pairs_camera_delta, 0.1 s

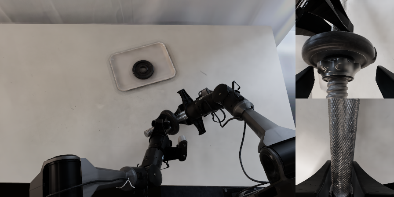R 113 69 876, -52 35 78, 44 89 -10, 25. L 54 102 843, 21 -52 83, 3 85 53, 81. Camera 930, -1 -41 -91

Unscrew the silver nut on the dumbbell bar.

R: position x=+0 y=+0 z=+0 grip=-25 | L: position x=+3 y=-8 z=-5 rotation rx=+7.7 ry=-3.9 rz=+7.2 grip=+1
